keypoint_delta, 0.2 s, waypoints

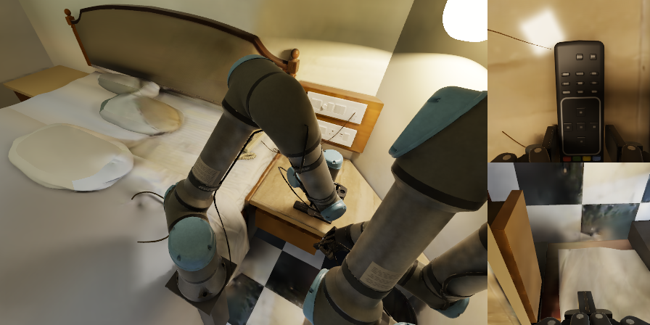R 271 817 431, -49 84 24, -48 -3 -88, 0. L 301 850 616, 0 100 0, -50 0 -86, 49. Camera 1044, 0 68 74, 100 0 0

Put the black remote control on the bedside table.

R500500500500500500500500500 L501500500490500485507500515
